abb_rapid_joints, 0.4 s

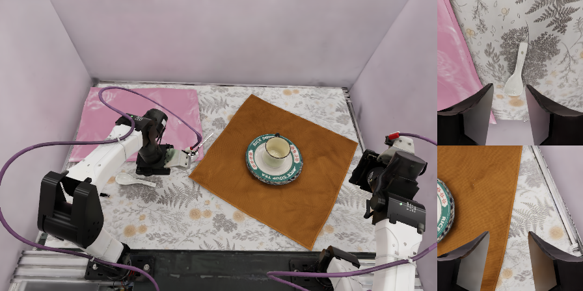R joints -22 47 48 -38 -1 0, 241 -398 201, 75 -29 -59, -36 -93 0, 49. L joints -17 93 73 -66 4 75, 287 244 101, 4 -8 -100, -100 1 -4, 42. Camera -96 28 878, 52 -1 -85, 2 -100 2
T_ROB_R: MoveAbsJ [-21.9,46.9,48.3,-37.7,-0.7,0.1], vmax, fine, tool0;
T_ROB_R: g_MoveTo 48.7;
T_ROB_L: MoveAbsJ [-16.9,93.5,73.0,-66.2,4.1,74.6], vmax, fine, tool0;
T_ROB_L: g_MoveTo 41.9;

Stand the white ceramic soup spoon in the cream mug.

T_ROB_R: g_MoveTo 49.5;
T_ROB_L: MoveAbsJ [-11.5,92.2,61.2,-59.8,-0.4,88.4], vmax, fine, tool0;
T_ROB_L: g_MoveTo 42.3;
